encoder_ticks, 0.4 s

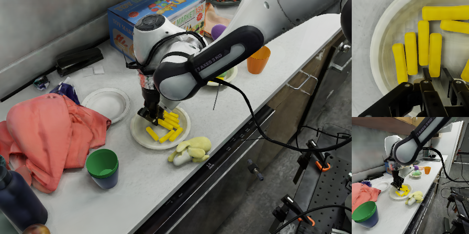R joints -10 29 19 -105 -12 133 21, 642 84 13, 0 0 -100, 10 100 0, 20. Camera 247 611 802, 34 -55 -77, -86 -52 -1
1933,2383,2265,853,1907,3562,2284,20

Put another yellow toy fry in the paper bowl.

1935,2376,2264,846,1908,3563,2283,20
